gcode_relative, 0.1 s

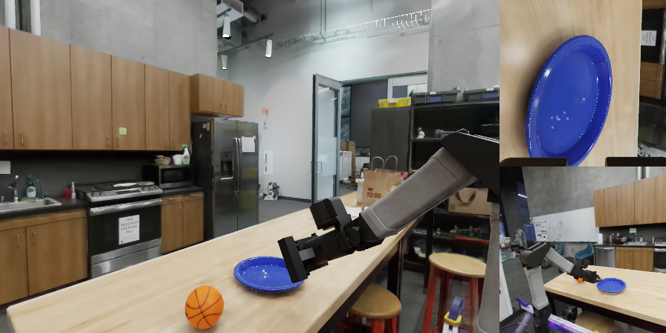R 400 -163 110, 81 -21 -55, 53 -15 84, 2. Camera 84 473 406, 61 -79 -7, -79 -62 2

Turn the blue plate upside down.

G91 G1 X-2.4 Y0.5 Z-11.4 A-0.3 B-0.8 C0.1 S29.1
